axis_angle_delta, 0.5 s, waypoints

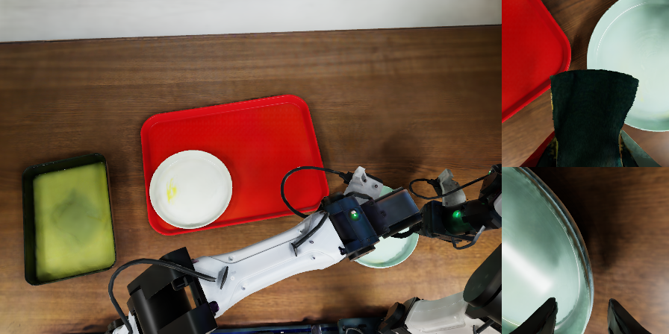R 207 -347 42, 6 33 -94, -16 -93 -34, 33. L 209 -151 148, 35 -14 -93, -47 -88 -5, 36. Camera 27 26 909, 36 -2 -93, -5 -100 0

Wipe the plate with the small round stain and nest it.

right position: 1.3 5.9 5.3; rotation: -0.05 -0.24 0.97 9.5; gripper: 3.4
left position: 0.7 13.4 1.8; rotation: -0.16 -0.14 0.98 15.5; gripper: 3.2
